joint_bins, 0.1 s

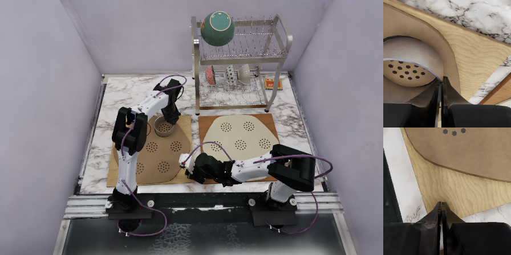R joints 69 94 33 22 -4 -4, 118 51 31, 19 75 -64, 97 -25 0, 0. L joints -23 123 97 -52 -6 -46, 397 130 51, 22 2 -98, 38 -92 6, 4. Camera -165 40 972, 50 0 -87, -1 -100 0

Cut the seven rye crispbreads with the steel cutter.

128 128 128 128 128 128 0 129 130 130 126 126 115 0
